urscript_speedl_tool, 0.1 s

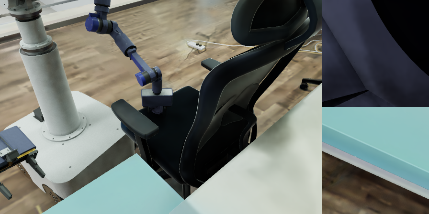R -331 540 355, 73 40 -56, -48 -28 -83, 82. L -17 857 1002, -1 97 25, 100 0 4, 82. Camera 1353, 0 64 77, 100 0 0

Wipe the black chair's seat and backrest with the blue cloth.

speedl(in_tool([0.000, 0.000, 0.000, 0.00, 0.00, 0.00]), a=5) # right
rq_move(0) # right
speedl(in_tool([0.000, 0.000, 0.000, 0.00, 0.00, 0.00]), a=5) # left
rq_move(2) # left
